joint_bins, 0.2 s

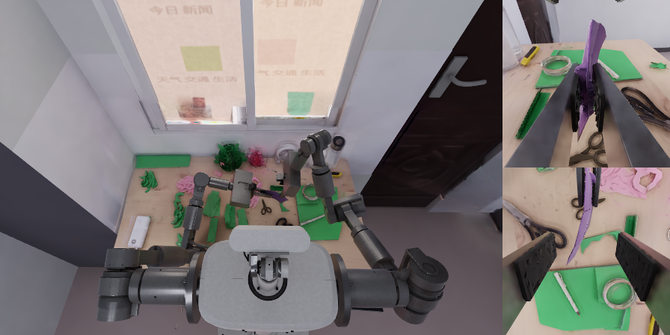R joints 155 -102 -103 -77 27 136 -50, 452 -83 198, 0 21 -98, 100 -5 -1, 53. L joints -106 -109 103 -96 -55 90 64, 456 -25 140, -6 -95 -31, -100 7 -1, 9. Camera -137 15 1276, 55 3 -84, 2 -100 -3

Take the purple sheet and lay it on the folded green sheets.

131 129 131 126 129 133 128 141 128 128 128 128 128 128 128 0
